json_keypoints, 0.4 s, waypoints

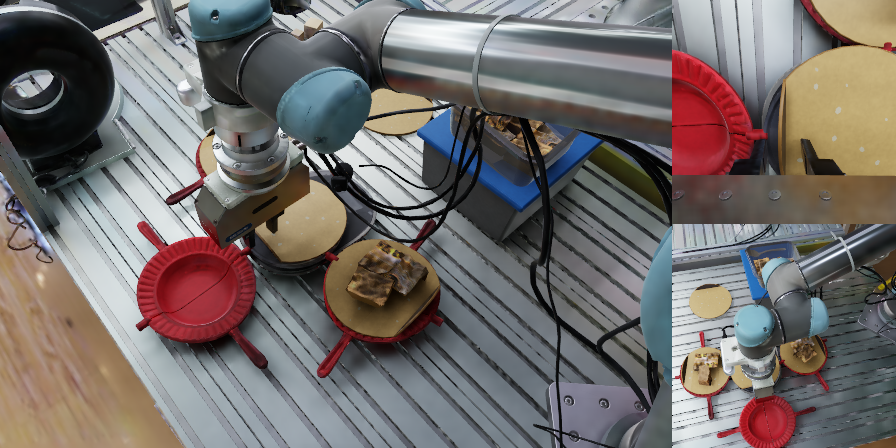R 556 168 59, 0 0 -100, -1 -100 0, 29. Camera 141 399 729, 44 -39 -81, -65 -76 2
{"arm": {"points": [555.9, 168.0, 179.4, 556.0, 192.2, 59.4, 555.6, 143.2, 59.5]}}

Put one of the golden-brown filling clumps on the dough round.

{"arm": {"points": [545.2, 124.4, 259.4, 545.3, 161.1, 139.4, 545.2, 87.3, 139.5]}}
